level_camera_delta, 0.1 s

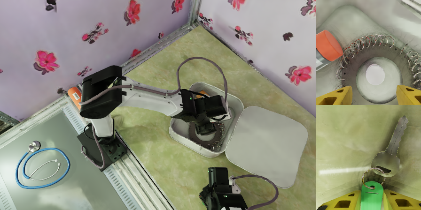R 191 824 -10, 7 100 5, 57 0 -82, 22. L 194 745 261, 49 87 10, 19 1 -98, 44. Camera 837, 0 91 41, 100 0 0

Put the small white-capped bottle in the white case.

R500496499499500500496 L494496503500499499501
